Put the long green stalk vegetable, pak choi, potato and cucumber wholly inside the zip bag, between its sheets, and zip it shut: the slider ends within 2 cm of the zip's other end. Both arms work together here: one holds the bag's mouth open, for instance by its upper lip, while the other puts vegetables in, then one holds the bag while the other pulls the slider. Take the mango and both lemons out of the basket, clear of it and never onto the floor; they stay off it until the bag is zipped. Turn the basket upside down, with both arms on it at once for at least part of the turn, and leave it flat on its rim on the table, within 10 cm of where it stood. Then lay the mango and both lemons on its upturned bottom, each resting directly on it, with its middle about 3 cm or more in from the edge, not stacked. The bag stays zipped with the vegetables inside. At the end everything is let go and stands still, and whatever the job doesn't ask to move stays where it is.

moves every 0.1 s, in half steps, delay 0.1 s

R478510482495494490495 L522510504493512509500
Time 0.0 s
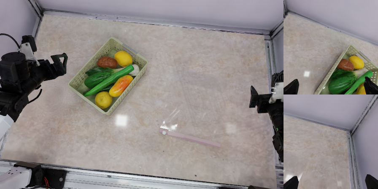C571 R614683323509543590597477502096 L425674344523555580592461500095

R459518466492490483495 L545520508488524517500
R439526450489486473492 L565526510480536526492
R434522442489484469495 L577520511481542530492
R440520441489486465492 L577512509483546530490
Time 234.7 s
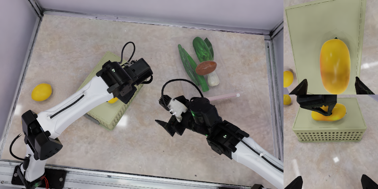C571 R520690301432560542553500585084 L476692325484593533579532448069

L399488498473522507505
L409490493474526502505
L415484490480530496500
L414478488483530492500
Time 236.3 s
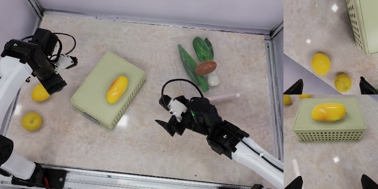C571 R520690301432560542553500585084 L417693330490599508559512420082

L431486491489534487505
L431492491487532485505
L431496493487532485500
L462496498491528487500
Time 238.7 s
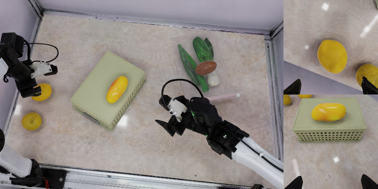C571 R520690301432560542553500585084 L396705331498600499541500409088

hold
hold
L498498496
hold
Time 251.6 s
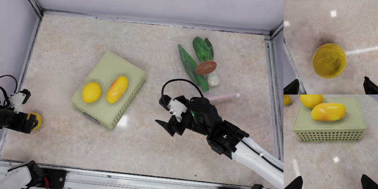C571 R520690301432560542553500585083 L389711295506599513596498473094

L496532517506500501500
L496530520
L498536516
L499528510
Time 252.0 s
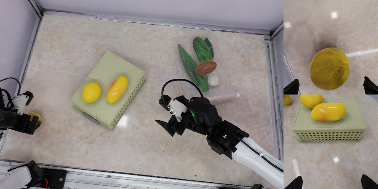C571 R520690301432560542553500585083 L389717296505599515596499473094

L499522512
L501518512
L503522508
L503524506
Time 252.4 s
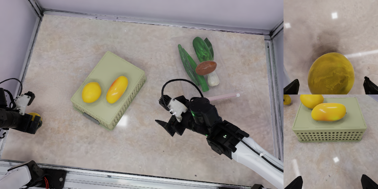C571 R520690301432560542553500585083 L389720297505599516596500473094

L501522506
L501522508
L503516506
L503510506498498500495
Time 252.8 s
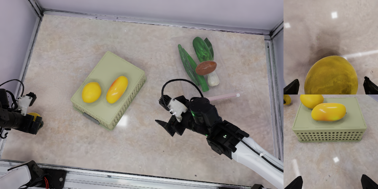C571 R520690301432560542553500585083 L389723297505599516596500473094

L502504504498498500495
L502504502498498500494
L502504502498498500494
L502502502498498500494
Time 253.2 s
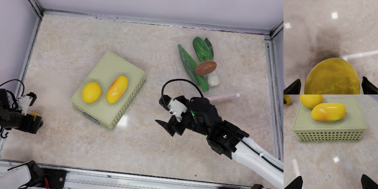C571 R520690301432560542553500585083 L389724298505599516596500473088

L504504502498498500494
L502502502498498500494
L500500502500498502494
L496498500500498502494
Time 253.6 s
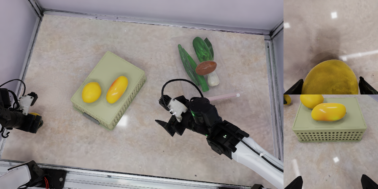C571 R520690301432560542553500585083 L389724298505599516596499473079

L496498500500500502494
L496498500500500502494
L496498500500500502494
L496498500500500502494
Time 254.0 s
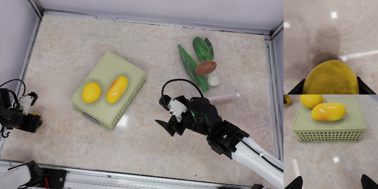C571 R520690301432560542553500585083 L389724298505599516596499473071

L496498500500500502494
L498498500500500502494
L498498500500500500494
L498498500500500500495
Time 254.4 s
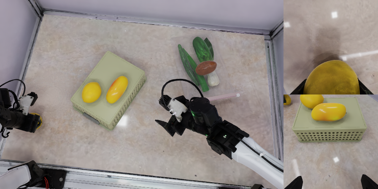C571 R520690301432560542553500585083 L389724298505599515596500473066

L500498500500500500495
L500498500500500500507
hold
hold
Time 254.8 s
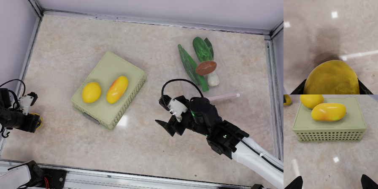C571 R520690301432560542553500585083 L389724298505599515596500473066

hold
L507454511500502500500
L514408521500504500500
L521376530502506500500
L529370527500506500500
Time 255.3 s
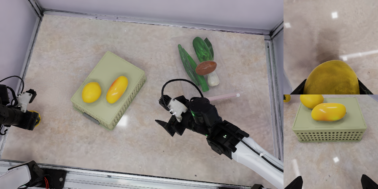C571 R520690301432560542553500585083 L389717301504598517596501472066

L544400518492506497500
L554424517486506497500
L563456526486504497500
L564476534486502497500
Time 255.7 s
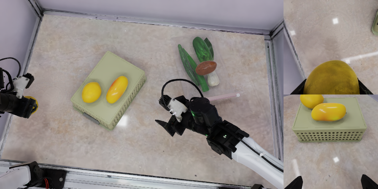C571 R520690301432560542553500585083 L395699309505598520594503466066

L564490540490502499500
L563494550492500499500
L564494556496500498500
L564494558498500500500
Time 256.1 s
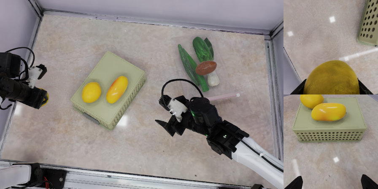C571 R520690301432560542553500585083 L406696316506599516592500462066

L564494558498502500500
L564494558
L564494560498502500500
L564496560498502500500
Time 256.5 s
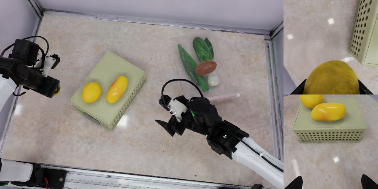C571 R520690301432560542553500585083 L416695326507599516591500458066

L566496558498504500500
L566496558
L566496556496504500500
L564496556496504502500
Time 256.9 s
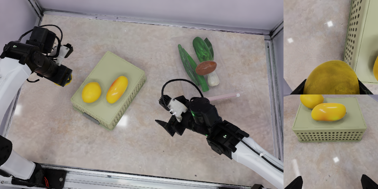C571 R520690301432560542553500585083 L427694337508598516589500455066

L563496554496504502500
L563498550494504503500
L568500542494504503500
L574502535494506503500
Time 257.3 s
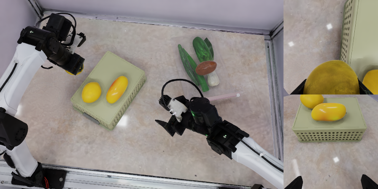C571 R520690301432560542553500585083 L437692347509598517588501452066

L580506516494506503500
L585508504496506500500
L585510488
L584510478496502502500
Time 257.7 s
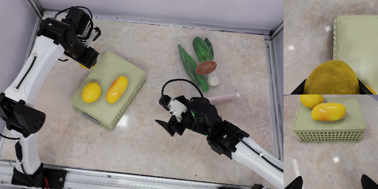C571 R520690301432560542553500585083 L450692352510598517585500448066

L584514476498502500500
L584520474
L558538480496498502500
L535554493494496505500
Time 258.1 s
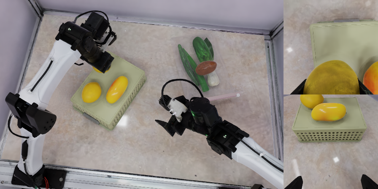C571 R520690301432560542553500585083 L464693348511598516583499445066

L514562501494496505500
L505568506494496505500
L503556508498496502518
L503536510500498502518
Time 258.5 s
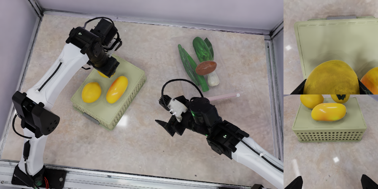C571 R520690301432560542553500585083 L467700346509599512584499445068

L503520510502498500513
L503510510
L501510508
L501510506
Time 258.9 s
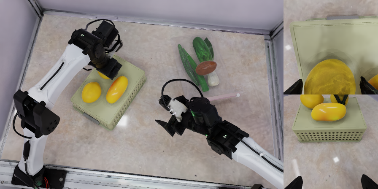C571 R520690301432560542553500585083 L467702347509599512584499445083

L496468498504498500500
L491424489506498497500
L480394476510502495500
L468376465511504491500
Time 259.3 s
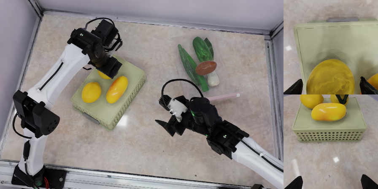C571 R520690301432560542553500585083 L467699347510598515584500446083

L450396444509508491500
L441412431507514491500
L433432430511518489500
L442440441516520482500
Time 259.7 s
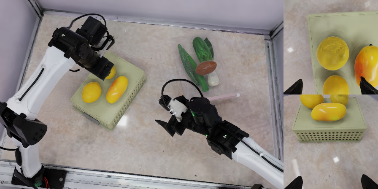C571 R520690301432560542553500585083 L460686340512598518583500444083

L451448448522524478500
L459446454526524475500
L462444455528526475500
L464444457528526473500
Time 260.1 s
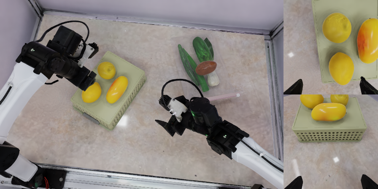C571 R520690301432560542553500585083 L449680330519595523580499440083

L464446455526528475500
L463450453526528475500
L483462468520524480500
L487466467518524482500
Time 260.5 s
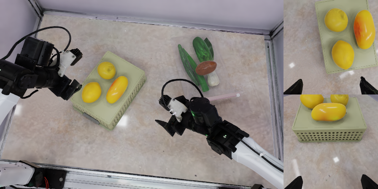C571 R520690301432560542553500585083 L440674322529590532575499434083

L489470471516524482500
L485474467515522485500
L490476475513518487500
L498474476513518487500
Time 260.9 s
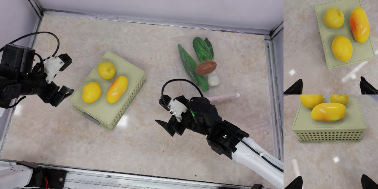C571 R520690301432560542553500585083 L435671318536586535572499430083

L502480480509518487500
L498484480507516489500
L498482480509516489500
L500484478507516489500
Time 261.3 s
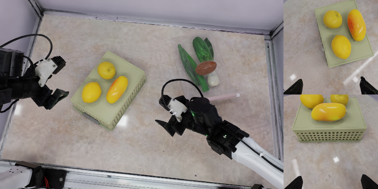C571 R520690301432560542553500585083 L433668316540584538569500428083

L500486476507514489500
L500486478505514489500
L502488478505514491500
L506490481503512492500
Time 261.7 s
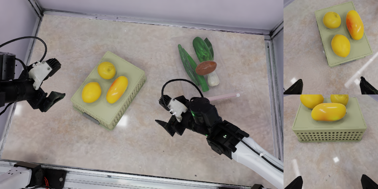C571 R520690301432560542553500585083 L431667315542582539568501426083

L510494483501512494500
L511496485499510494500
L511496487499510494500
L511496489499510494500
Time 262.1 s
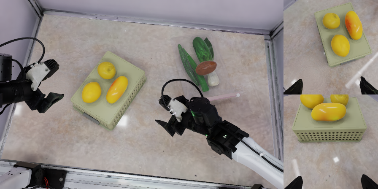C571 R520690301432560542553500585083 L431666314543581540567501425083

L511496489499508494500
L509496491499508494500
L505498491500504496500
L504498496
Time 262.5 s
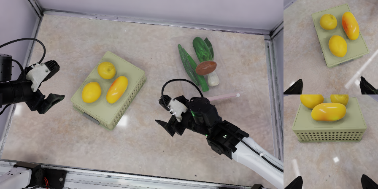C571 R520690301432560542553500585083 L432666313546580538564499423083

L502500498
hold
hold
hold
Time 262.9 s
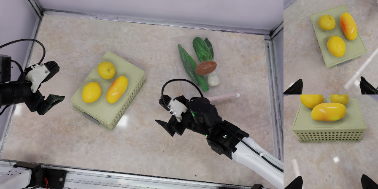C571 R520690301432560542553500585083 L432666313547580538564499423083

hold
hold
hold
hold
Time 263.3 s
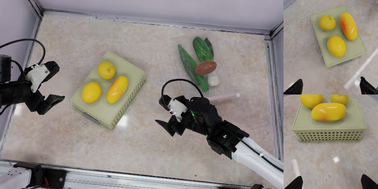C571 R520690301432560542553500585083 L432666312547580538564499423083

hold
hold
hold
hold
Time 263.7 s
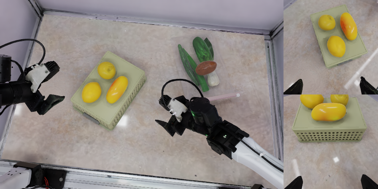C571 R520690301432560542553500585083 L432666312547580538564499423083

hold
hold
hold
hold
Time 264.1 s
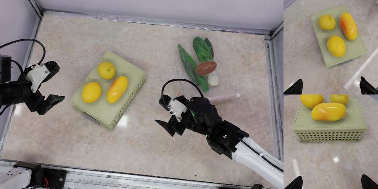C571 R520690301432560542553500585083 L432666312547580538564499423083

done
